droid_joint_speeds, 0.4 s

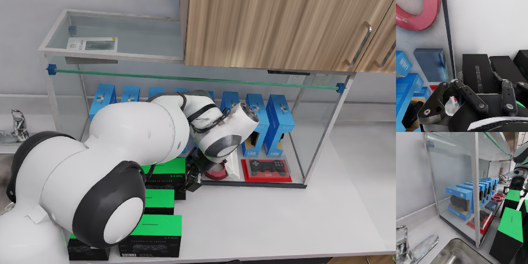R joints -19 17 -25 -109 28 105 -141, 454 -290 104, 2 45 -89, -100 7 2, 60. Camera -122 -204 923, 69 -14 -71, -10 -99 10

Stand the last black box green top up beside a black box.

[-0.02, 0.05, 0.04, -0.08, 0.09, 0.04, -0.07, 0.75]
